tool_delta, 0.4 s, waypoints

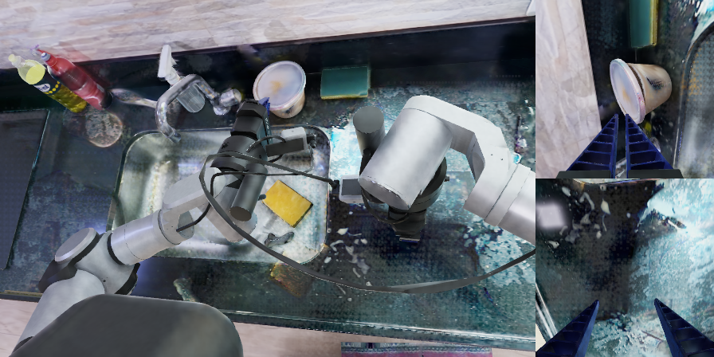R 44 755 189, -4 100 0, 15 0 99, 75. L -211 738 428, 20 45 87, -9 89 -45, 12. Camera 1005, -26 91 32, 96 27 0

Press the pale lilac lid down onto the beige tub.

R500500500500500500499 L501469544483497499488
